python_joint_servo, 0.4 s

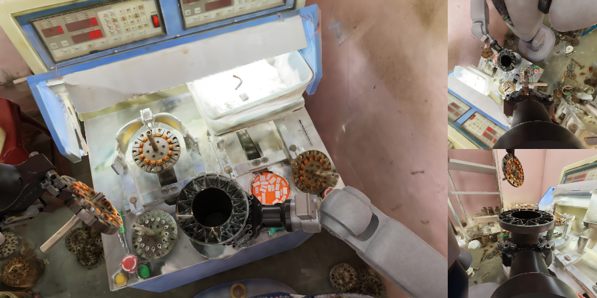R joints -65 47 9 132 25 -28 -40, 292 56 104, 22 91 -34, 97 -24 0, 93. L joints 40 47 -47 -113 -57 -25 87, 284 248 394, 18 -11 -98, -57 80 -19, 13. Camera 118 54 832, 42 -8 -90, -18 -98 0
right.servo_j([-1.129, 0.819, 0.151, 2.303, 0.433, -0.490, -0.690])
right.gripper.move(0.093)
left.servo_j([0.690, 0.815, -0.819, -1.980, -0.993, -0.444, 1.515])
left.gripper.move(0.013)

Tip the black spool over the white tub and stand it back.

right.servo_j([-1.061, 0.848, 0.079, 2.234, 0.417, -0.473, -0.676])
right.gripper.move(0.051)
left.gripper.move(0.000)
